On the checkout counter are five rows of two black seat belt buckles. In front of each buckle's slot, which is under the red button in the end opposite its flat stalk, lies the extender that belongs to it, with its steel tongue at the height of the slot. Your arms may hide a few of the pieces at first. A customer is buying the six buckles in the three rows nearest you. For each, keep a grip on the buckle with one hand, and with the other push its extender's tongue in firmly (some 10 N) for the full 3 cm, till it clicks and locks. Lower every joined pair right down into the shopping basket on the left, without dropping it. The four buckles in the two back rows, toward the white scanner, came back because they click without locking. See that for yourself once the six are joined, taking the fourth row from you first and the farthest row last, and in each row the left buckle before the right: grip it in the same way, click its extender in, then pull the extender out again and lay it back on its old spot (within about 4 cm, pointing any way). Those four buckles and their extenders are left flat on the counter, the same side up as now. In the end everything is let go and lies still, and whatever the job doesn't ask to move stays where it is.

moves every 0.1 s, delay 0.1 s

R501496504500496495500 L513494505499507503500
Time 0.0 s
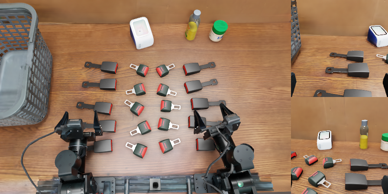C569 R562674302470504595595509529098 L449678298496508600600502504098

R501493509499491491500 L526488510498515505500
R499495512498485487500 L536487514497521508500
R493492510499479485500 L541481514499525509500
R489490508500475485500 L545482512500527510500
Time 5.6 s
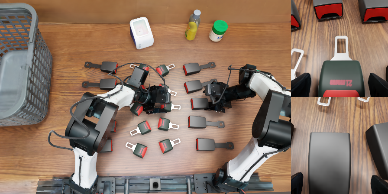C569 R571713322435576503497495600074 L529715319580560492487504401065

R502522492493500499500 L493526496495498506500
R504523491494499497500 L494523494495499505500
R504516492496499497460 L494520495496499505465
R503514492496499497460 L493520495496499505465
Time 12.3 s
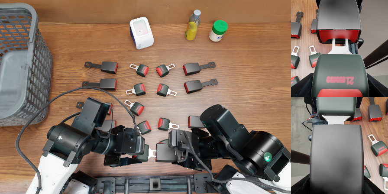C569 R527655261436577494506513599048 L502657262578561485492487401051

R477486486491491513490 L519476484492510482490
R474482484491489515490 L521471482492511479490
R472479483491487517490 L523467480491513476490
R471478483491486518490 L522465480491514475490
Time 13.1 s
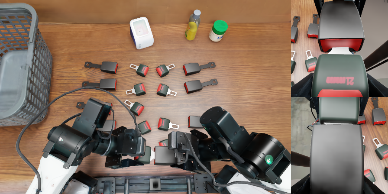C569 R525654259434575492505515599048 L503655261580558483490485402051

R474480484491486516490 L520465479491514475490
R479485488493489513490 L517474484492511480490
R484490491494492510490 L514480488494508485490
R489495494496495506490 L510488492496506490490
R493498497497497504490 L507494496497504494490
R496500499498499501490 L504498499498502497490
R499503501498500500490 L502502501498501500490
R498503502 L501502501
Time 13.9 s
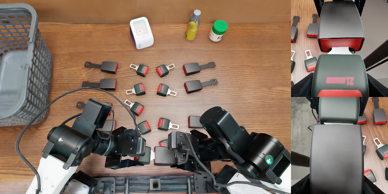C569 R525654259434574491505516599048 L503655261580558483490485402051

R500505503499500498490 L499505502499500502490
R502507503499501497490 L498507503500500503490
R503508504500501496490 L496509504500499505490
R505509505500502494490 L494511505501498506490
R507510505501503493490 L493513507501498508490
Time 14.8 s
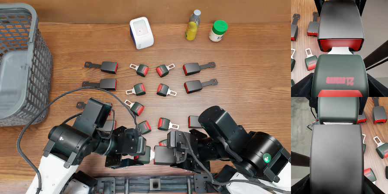C569 R525655259435575491506516598048 L503656261579559483491484402051

R509509505502503494490 L493512507502498508490
R509509505502503494490 L493512506502498508490
R509509505502503494490 L493512506502498508490
R509509504502503494490 L493512506502498508490
R509509504501503494490 L493512507502498508490
R508512502500502494522 L497505504501499503490
R508515499498501495522 L501498501500501498490
R508515500498501495515 L502498500
R507517501497501494500 L506492498500503494490
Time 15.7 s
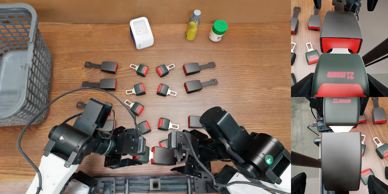C569 R525654259434574492505516599068 L502658262576563484493483402051

R507520503497502493500 L492488504503503493490
R508520504497502492500 L480483510506502491490
R508521504497502492500 L482476513509504487490
R520528508498502492500 L492475515516504486490
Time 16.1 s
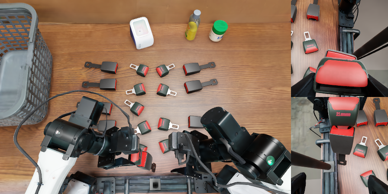C569 R525653258433574491505517598068 L495659262573566483497478402051

R531535511499502493500 L498477511517503486490
R530531511501499496500 L501479506513501488490
R528526511504495500500 L498484508509497491490
R527526512504494501500 L496491512506493493490
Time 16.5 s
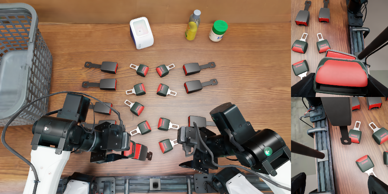C569 R534661263437577494513519597068 L491658266575565492497491400051

R529529514505493502500 L493496516504490494490
R519522508505491502500 L496497510503492494490
R517523512507490502500 L492494516504491495490
R518524516508492502500 L487489522506490496490
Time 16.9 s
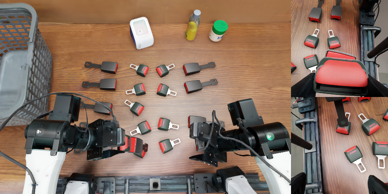C569 R543667268435576498513514598068 L487658270575566502507495400051

R521527519507494501500 L483486527508489497490
R521529520508493500500 L478485530509488498490
R520530523509493500500 L474483531510487499490
R518529520508494500500 L475484529510488499490
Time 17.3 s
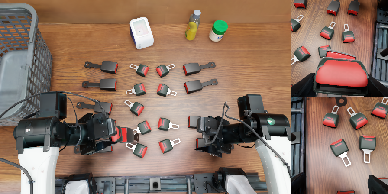C569 R550675277434575502510506599068 L479658278571568515523498403051

R517529518507495500500 L473484528509488499490
R516529518507496500500 L470483528509488499490
R516531519506496500500 L467482529510487500490
R515531518505496500500 L466481527510488500490
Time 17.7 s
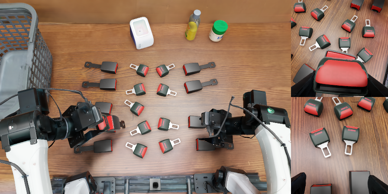C569 R556683286434575509508494600068 L468656285565571529540502408051

R514532516505497500500 L465480525510489500490
R514532515504497500500 L464480525509489501490
R509524507 L475482519509493500490
R508526505500498501500 L474481517508493500490
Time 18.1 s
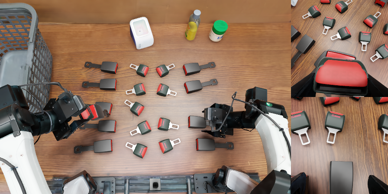C569 R561691295435574515506485599068 L456654292556572541553507416051

R508530507502499501500 L469480518509492500490
R509535507501499501500 L464478520509490501490
R504530504498499502500 L463478519508490501490
R500524503495499503500 L462477519508490501490
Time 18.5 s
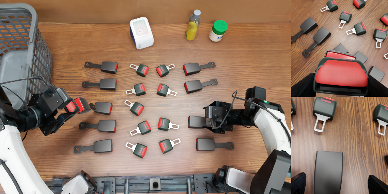C569 R564699300435573519505479598068 L445651296549573549563510423051

R498518500495500504500 L469479516507491500490
R498512498495500503500 L469479515507491500490
R498507496496500502500 L466478515507490500490
R499506496497500501500 L461476516507489500490
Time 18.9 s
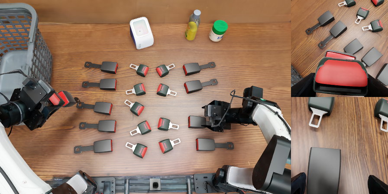C569 R564703302433572518505481598068 L434648300541573555571513431051

R499506496497500501500 L473481513507492500490
R499506496497500501505 L473480512507493500490
R499505496497500501505 L469478513507492500490
R500503497 L460475515507489501490
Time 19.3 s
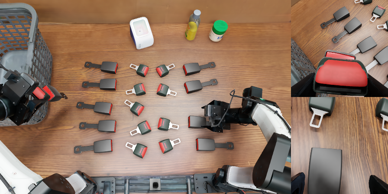C569 R564704302432572517505482598071 L423645303533573559577515438051

R500503497 L470479512507492500490
R500502498 L469480511506492501490
R500501498 L462478512506490502490
R500501498 L451478513506488504490
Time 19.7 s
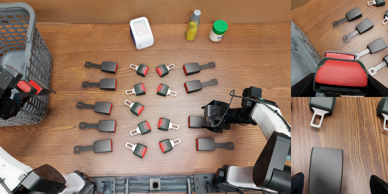C569 R564704302432572516505483598072 L415641306529572563582514445051

L457484509505489505490
L454490508502488505490
L451492508501487505490
L443491508500486506490
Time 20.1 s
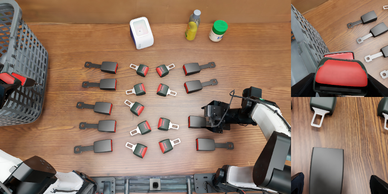C569 R564704302432572516505483598072 L404636310522571567587517454051

L453494505500488505490
L453509506497489505490
L446519509495488507490
L438526511493487509490
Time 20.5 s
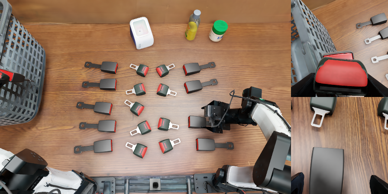C569 R564704302432572516505483598072 L398634311518571568591514461051

L433539515491487511490
L434539513491489513490
L435538509491490514490
L433537505492490516490
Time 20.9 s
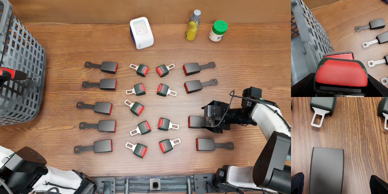C569 R564704302432572516505483598072 L399633313519571568593510464051

L434536505492491516490
L433537505491491516490
L433537504491491516490
L433536504491491516490
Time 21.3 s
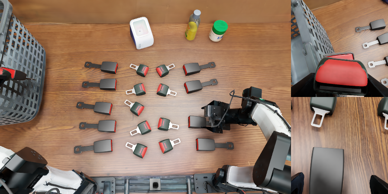C569 R564704302432572516505483598072 L399633314518570569593510465051

L434536504491491516490
L434537503491491516490
L434537503491491516490
L433537503491492516490
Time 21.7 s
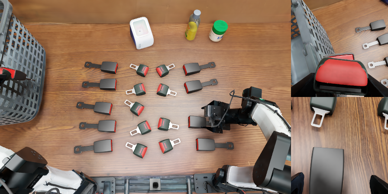C569 R564704302432572516505483598072 L399633314519570569593509465051

L433538503490492516490
L434537503491492517490
L500500500500500500490
hold
L494504502
L492504502
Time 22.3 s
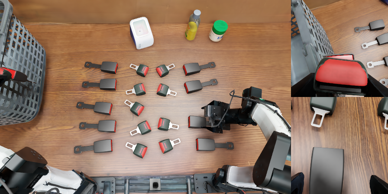C569 R564704302432572516505483598072 L399634314519571568594508465051

L491503503
L491503502
L500500500502499504490
L510498499503500505490
L516502497502499504490
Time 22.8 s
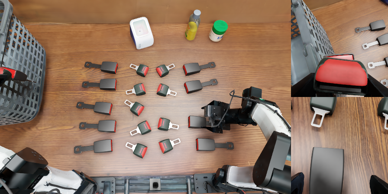C569 R564704302432572516505483598072 L400634314518570569593510466051

L518504497501499503490
L519505497
L519505497
L518505497502498502490
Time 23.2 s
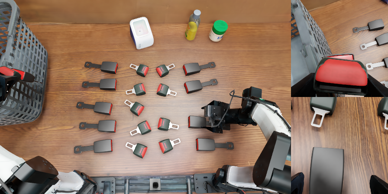C569 R564704302432572516505483598072 L406637314518570569593511465051

L518505497502498502490
L518505497502498502490
L517504497502498502490
L516503497502498503490
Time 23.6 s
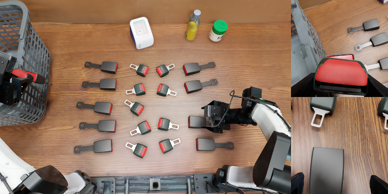C569 R564704302432572516505483598072 L412642315519570569593510464051

L516501497502497503490
L516496497503497503490
L515492496503497503490
L513488496504498503490
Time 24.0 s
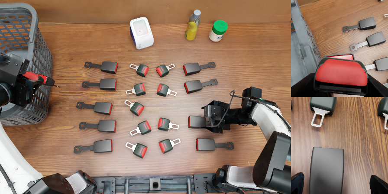C569 R564704302432572516505483598072 L417646316518571568593510465051

L513489496503498502490
L514491497
L514492499503501500490
L514493498503501499490
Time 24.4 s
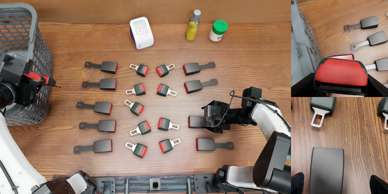C569 R564704302432572516505483598072 L419647316515572567594510467051

L513492499503501499490
L513492499503501499490
L511490498504501500490
L509489498504501500490
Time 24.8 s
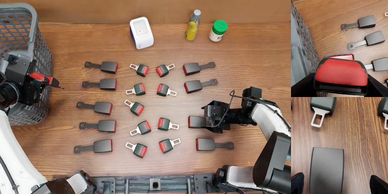C569 R564704302432572516505483598072 L421649316517573566594508467051

L508488497505501501490
L507487497505501501490
L508487497505502501490
L508486497505502501490
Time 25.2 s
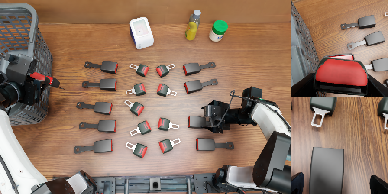C569 R564704302432572516505483598072 L421649316516574566594508468051

L507488497505502501490
L506491498504502500490
L505496500
L502499501
